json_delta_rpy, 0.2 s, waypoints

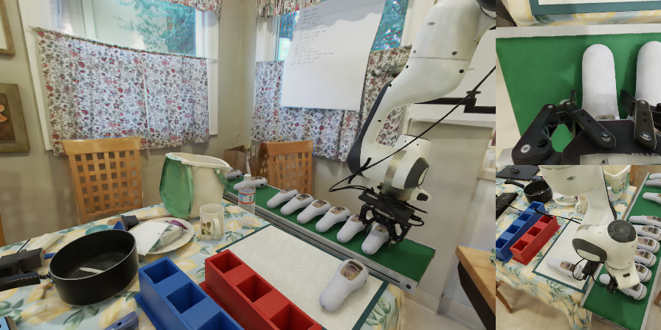R 343 -280 45, 12 -5 -99, 90 -42 13, 65. Camera 456 521 471, 39 -88 -27, -91 -41 4

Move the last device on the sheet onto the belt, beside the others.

{"arm": {"position": {"x": -1.3, "y": 0.0, "z": 2.0}, "rotation": {"roll": 0.0, "pitch": 0.0, "yaw": -0.1}, "grip": 0.90}}
